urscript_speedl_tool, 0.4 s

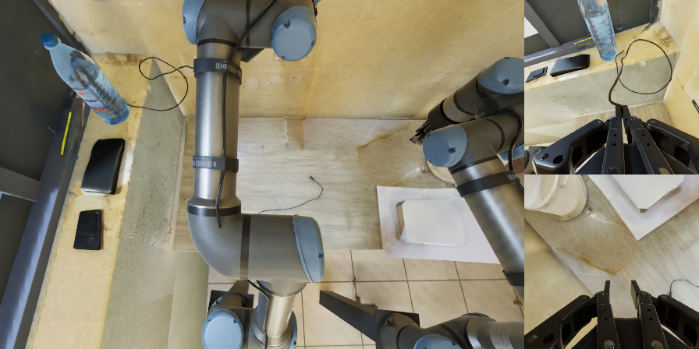R 516 663 375, 9 99 11, -63 14 -77, 31. L -127 501 448, -73 67 -12, 7 24 97, 5. Camera 991, 3 94 34, 100 -3 0

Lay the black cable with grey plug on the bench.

speedl(in_tool([0.000, 0.000, 0.000, 0.00, 0.00, 0.00]), a=5) # right
rq_move(162) # right
speedl(in_tool([-0.019, -0.040, -0.072, -0.04, -0.01, 0.01]), a=5) # left
rq_move(254) # left
